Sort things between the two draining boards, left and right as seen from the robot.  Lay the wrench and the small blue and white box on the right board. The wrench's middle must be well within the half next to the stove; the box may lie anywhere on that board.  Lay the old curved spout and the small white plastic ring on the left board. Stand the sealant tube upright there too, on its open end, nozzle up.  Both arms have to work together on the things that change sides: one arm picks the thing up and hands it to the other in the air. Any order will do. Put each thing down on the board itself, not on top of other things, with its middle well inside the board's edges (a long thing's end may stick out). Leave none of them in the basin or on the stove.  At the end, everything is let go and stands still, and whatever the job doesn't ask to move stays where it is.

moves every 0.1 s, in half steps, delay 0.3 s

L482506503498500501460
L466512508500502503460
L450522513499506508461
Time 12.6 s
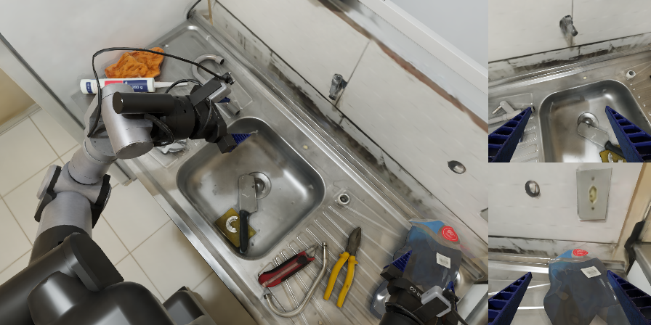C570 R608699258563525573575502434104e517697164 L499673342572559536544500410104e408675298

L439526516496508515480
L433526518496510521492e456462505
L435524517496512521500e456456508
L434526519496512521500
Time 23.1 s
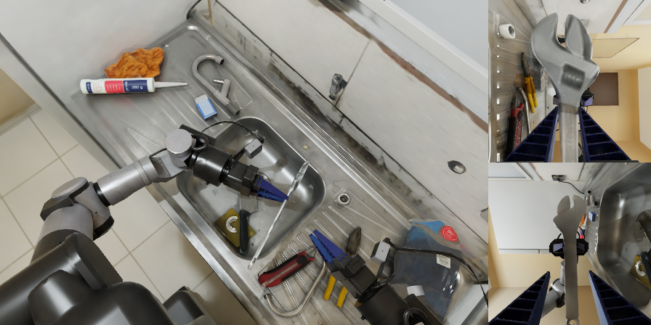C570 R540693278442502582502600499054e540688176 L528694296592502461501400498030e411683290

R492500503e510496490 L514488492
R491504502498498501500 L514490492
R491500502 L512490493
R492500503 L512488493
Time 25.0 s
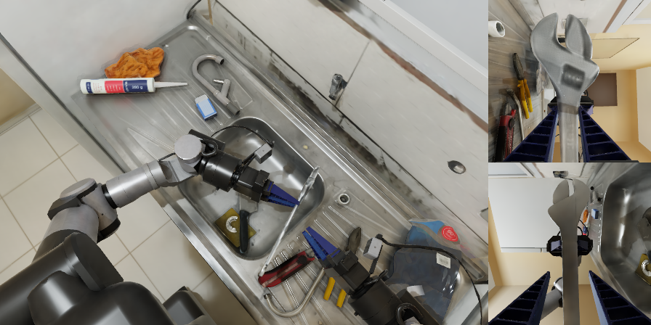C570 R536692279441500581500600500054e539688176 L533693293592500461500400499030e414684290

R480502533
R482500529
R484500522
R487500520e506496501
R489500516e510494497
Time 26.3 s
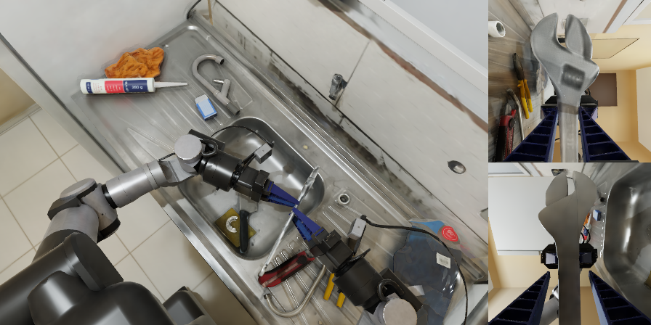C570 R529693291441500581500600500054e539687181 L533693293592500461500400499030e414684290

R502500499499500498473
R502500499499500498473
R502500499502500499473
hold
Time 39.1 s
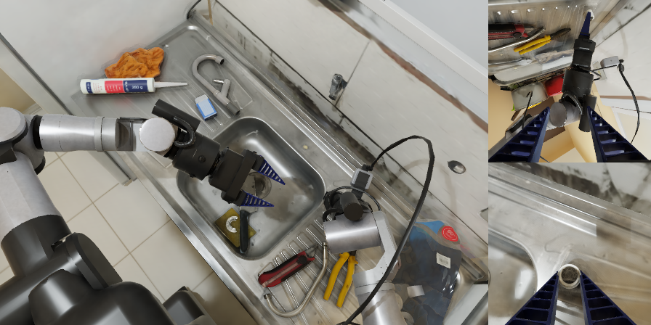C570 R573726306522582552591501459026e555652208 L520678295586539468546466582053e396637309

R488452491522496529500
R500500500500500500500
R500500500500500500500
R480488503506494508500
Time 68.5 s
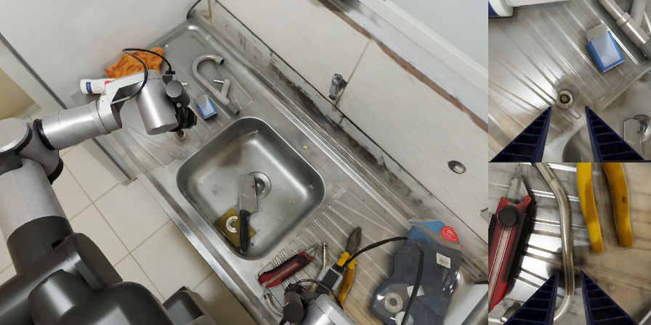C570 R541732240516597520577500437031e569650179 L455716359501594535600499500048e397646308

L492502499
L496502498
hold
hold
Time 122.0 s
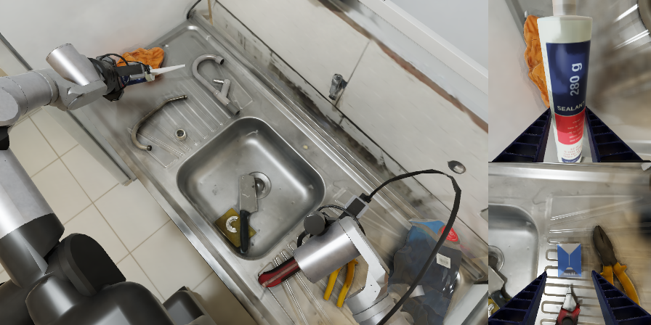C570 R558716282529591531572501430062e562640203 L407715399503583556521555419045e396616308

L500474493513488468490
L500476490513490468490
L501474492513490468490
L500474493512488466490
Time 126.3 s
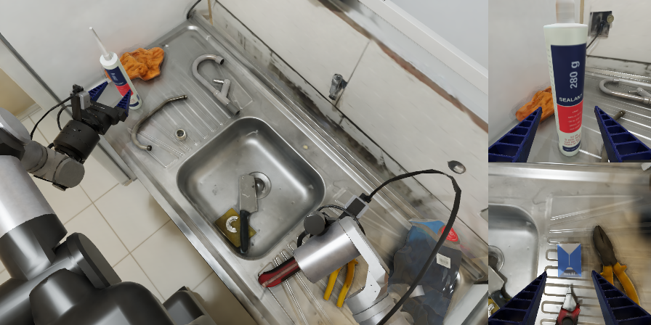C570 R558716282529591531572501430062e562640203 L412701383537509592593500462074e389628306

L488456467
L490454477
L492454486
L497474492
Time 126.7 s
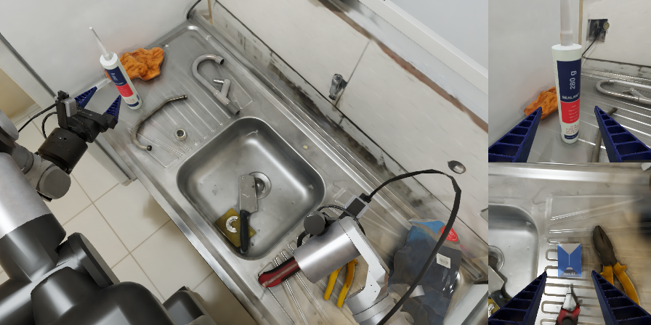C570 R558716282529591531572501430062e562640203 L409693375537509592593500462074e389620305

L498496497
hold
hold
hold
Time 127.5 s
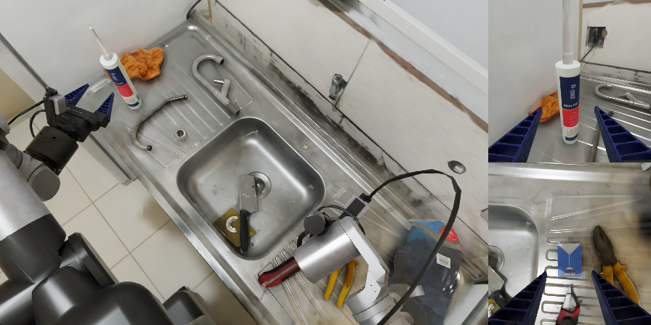C570 R558716282529591531572501430062e562640203 L407686372537510592593500462074e391612304

hold
hold
hold
hold
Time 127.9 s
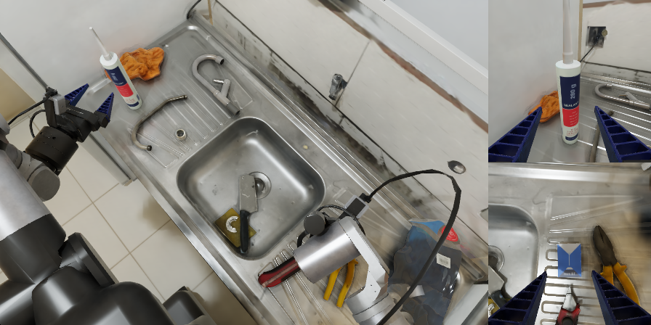C570 R558716282529591531572501430062e562640203 L407686372537510592593500462074e391612304

hold
hold
hold
hold
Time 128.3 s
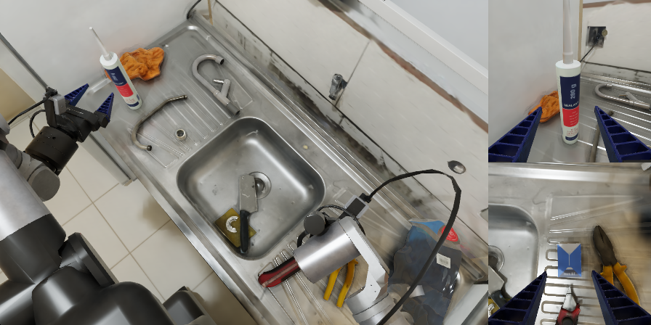C570 R558716282529591531572501430062e562640203 L407686372537510592593500462074e391612304

done
